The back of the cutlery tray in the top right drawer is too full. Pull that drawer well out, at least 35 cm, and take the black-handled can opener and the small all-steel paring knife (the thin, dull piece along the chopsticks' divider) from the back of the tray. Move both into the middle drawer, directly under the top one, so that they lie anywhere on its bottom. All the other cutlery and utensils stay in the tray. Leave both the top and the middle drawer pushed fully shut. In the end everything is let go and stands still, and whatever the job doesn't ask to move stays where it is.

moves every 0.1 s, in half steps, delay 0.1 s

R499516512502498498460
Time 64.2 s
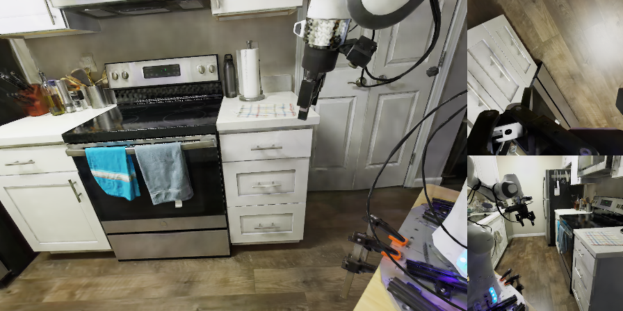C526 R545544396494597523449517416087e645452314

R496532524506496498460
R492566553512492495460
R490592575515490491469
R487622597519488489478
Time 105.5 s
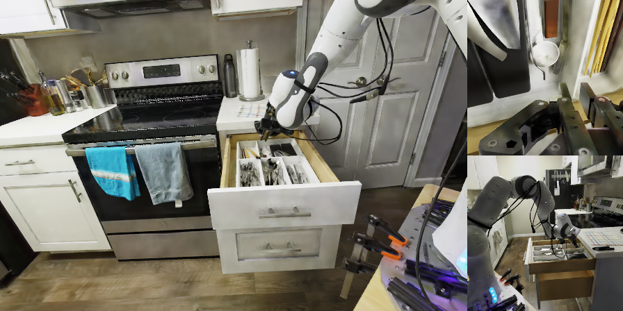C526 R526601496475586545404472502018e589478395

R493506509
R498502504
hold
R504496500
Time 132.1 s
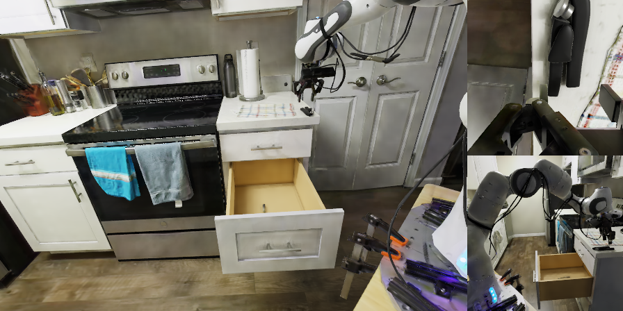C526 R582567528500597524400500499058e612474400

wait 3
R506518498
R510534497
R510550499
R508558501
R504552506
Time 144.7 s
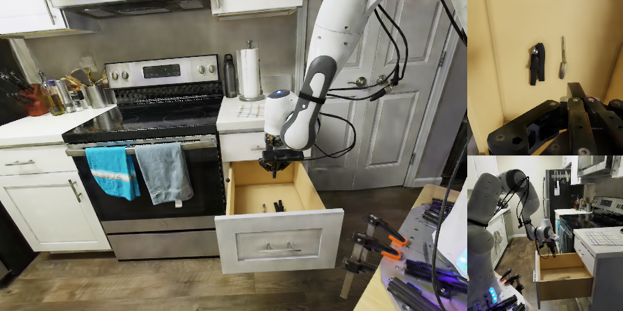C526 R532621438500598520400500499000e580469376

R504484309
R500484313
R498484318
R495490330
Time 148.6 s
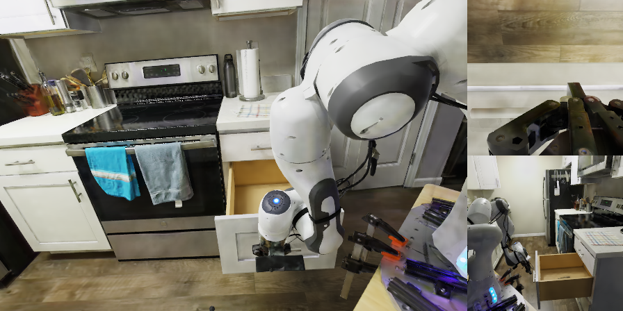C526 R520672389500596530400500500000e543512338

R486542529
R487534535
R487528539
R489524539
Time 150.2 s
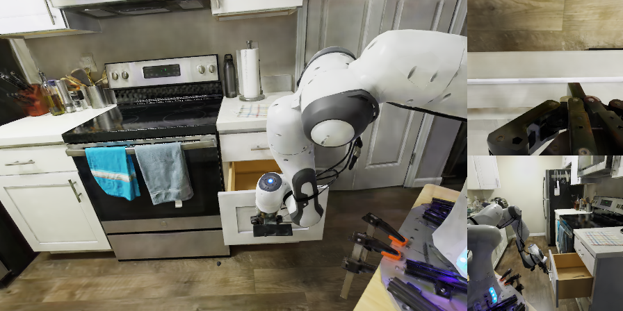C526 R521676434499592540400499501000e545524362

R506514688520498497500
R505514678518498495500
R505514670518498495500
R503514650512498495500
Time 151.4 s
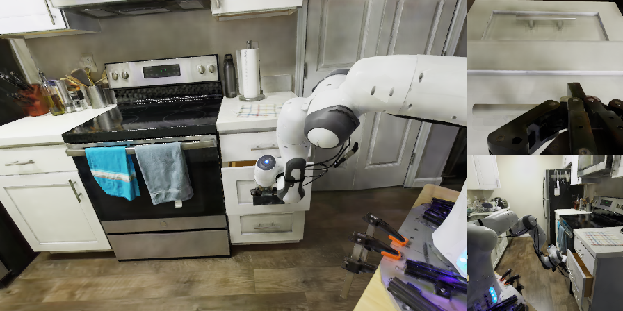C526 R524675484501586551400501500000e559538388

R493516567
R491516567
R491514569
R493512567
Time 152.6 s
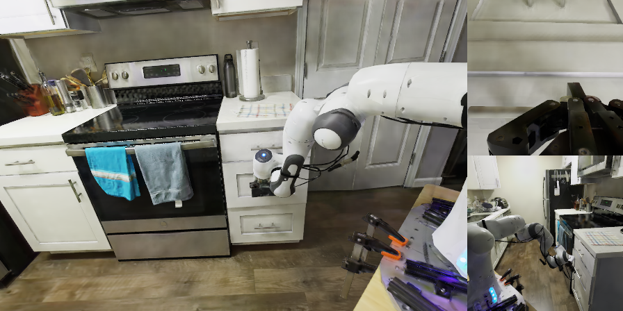C526 R523677499501586551400501500000e569546398

R494506533
R496506526
R496506522
R496506520
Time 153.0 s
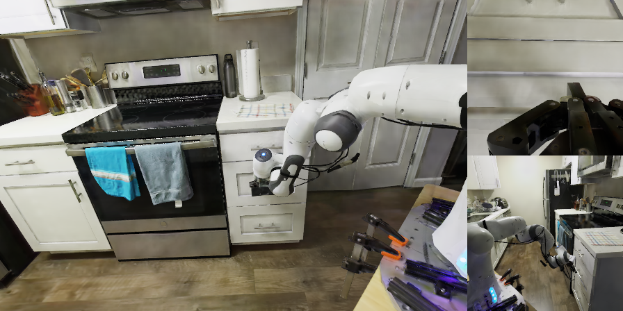C526 R523677501501586551400501500000e571548399

R498506520
R495504518
R489498515
R485492511
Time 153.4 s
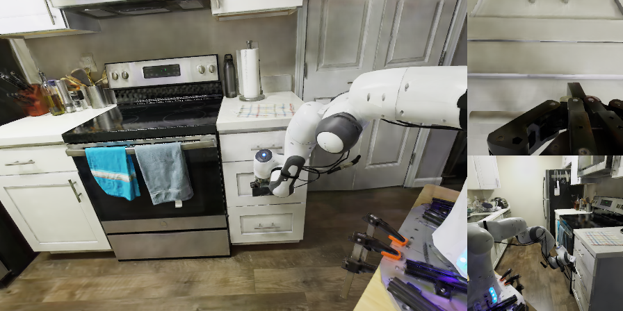C526 R525679502502586550400502501000e573550399

R483488509
R484486507
R488486507
R490486507
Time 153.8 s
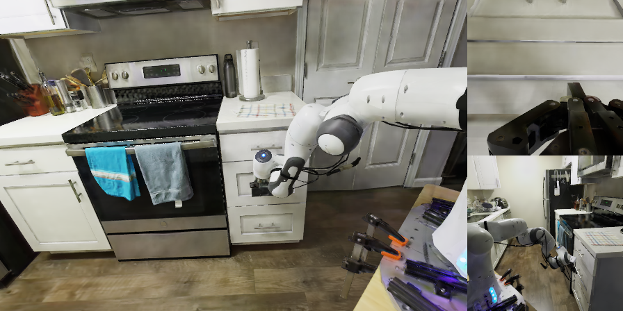C526 R524679503501586550400501501000e574552399

R492488507
R492488507
R493482488
R494476470
R493464432
R500452396
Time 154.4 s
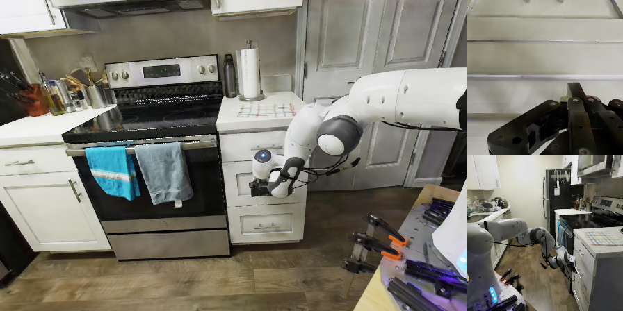C526 R522678502500586551400500499000e572551398

R510436365500504498540
R523418348498506496540
R533410357496510496540
R542408370496512496540
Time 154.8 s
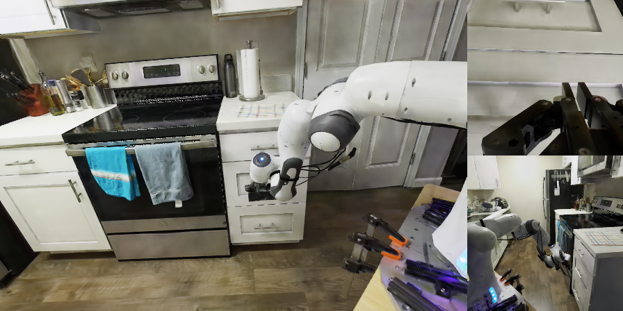C526 R516672487498585553400500495021e561540390

R550420396494512498540
R552436416494510500540
R552454438494510500540
R547468454496510502540
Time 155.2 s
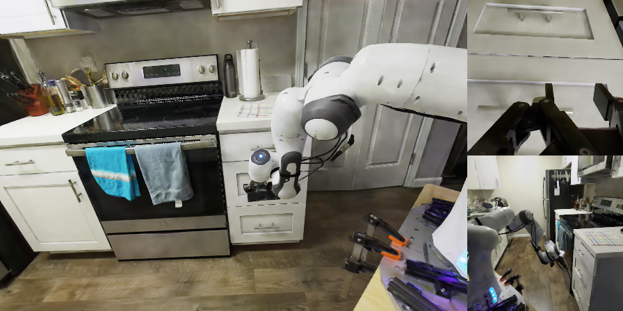C526 R517665479499585553400502496052e554529382

R539476463496508502531
R534480467498508502522
R530480468498508502513
R526480470498508502505
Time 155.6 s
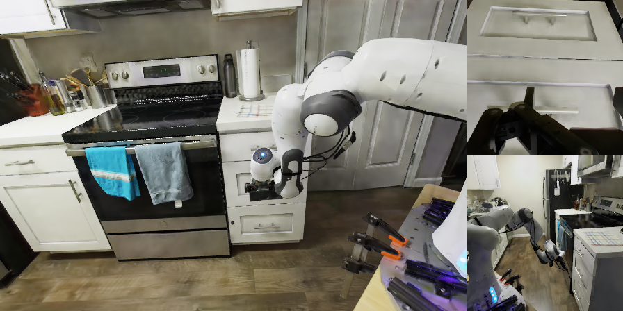C526 R519664477500585552400501497085e553527381

R532484470498506500500
R542496473496506496500
R553510478496506494500
R553520484496504494500
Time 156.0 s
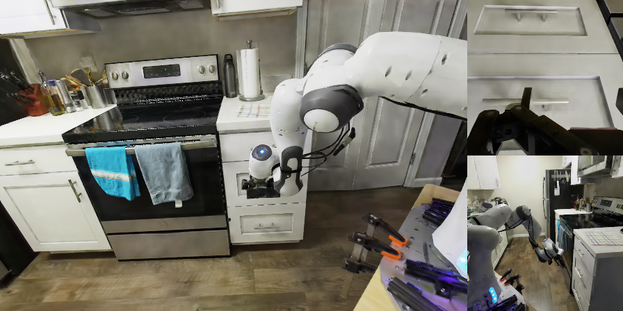C526 R517659475498585553400499499087e552523378

R541520491496502494500
R522516496
R504508502
R494504506
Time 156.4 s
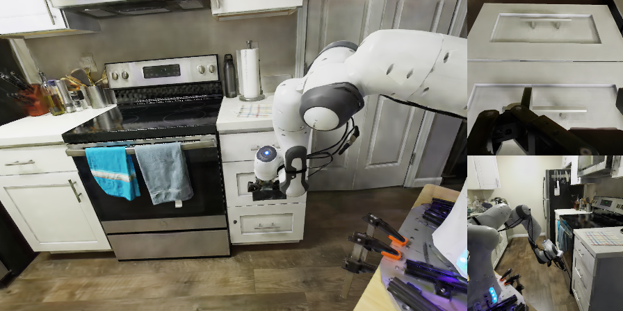C526 R523661473501586551400501500087e552522378

R492502507
R492502507
R492502507
R492502507
R494504504
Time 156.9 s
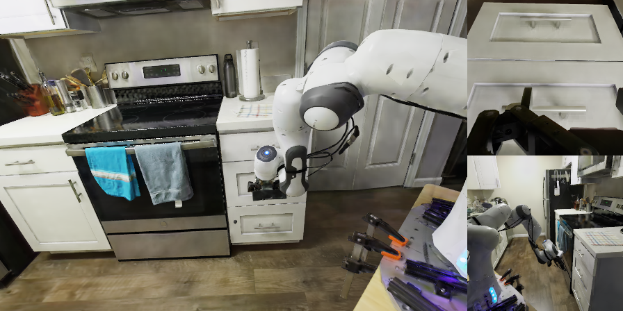C526 R523661473501586551400501500087e552522378

R496506500
R500506500
R502504498
R502504500
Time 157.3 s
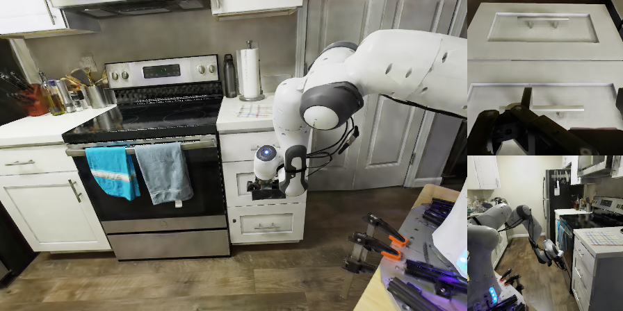C526 R522661474500586551400500500087e552522379

hold
hold
hold
hold
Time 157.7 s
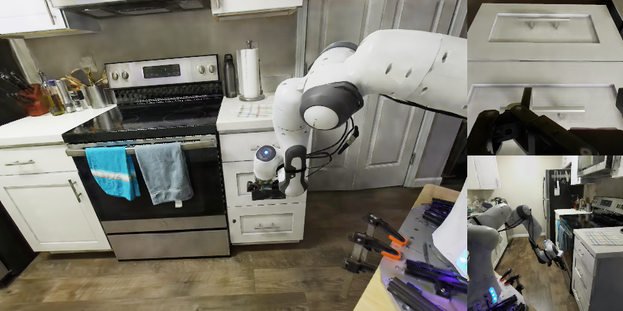C526 R522661473501586551400501500087e552522379

hold
hold
hold
hold
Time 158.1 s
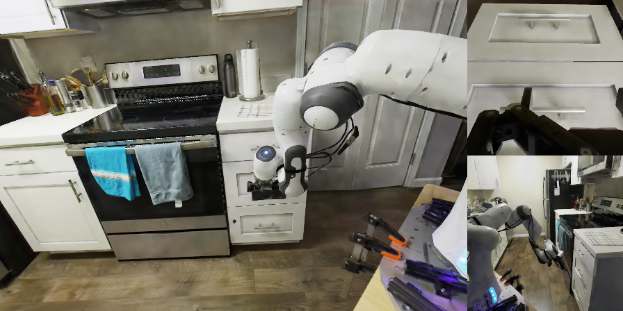C526 R523662473501586551400501500087e552523379

hold
hold
hold
hold
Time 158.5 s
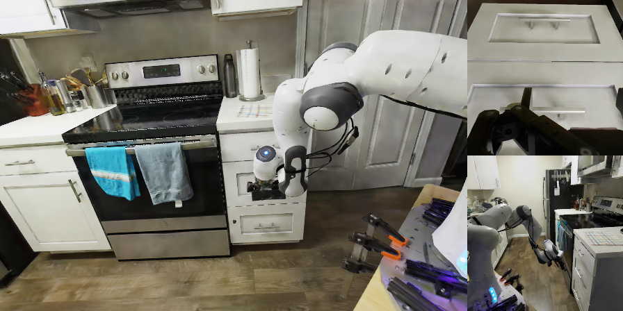C526 R522662473501586551400501500087e552523379

hold
hold
hold
hold
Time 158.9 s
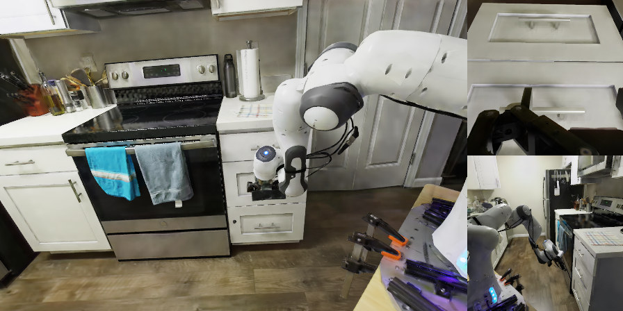C526 R522662473501586551400501500087e552523379

done
